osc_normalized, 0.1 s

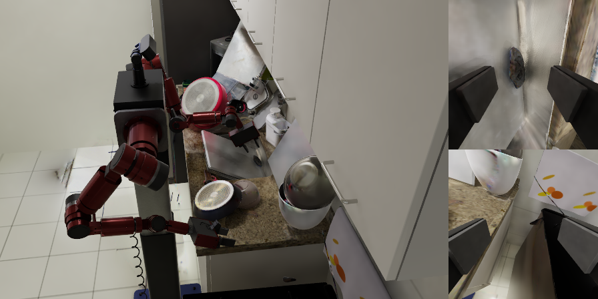R 285 -432 282, 92 1 -40, 14 -95 29, 77. L 545 369 131, 46 3 -89, 89 -5 45, 56. Camera 109 -1553 1459, 12 82 -56, 99 -14 0

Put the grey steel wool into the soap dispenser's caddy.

[0.000, 0.000, 0.000, 0.000, 0.000, 0.000, -0.99, -0.001, 0.004, -0.006, 0.000, 0.000, 0.000, -0.44]
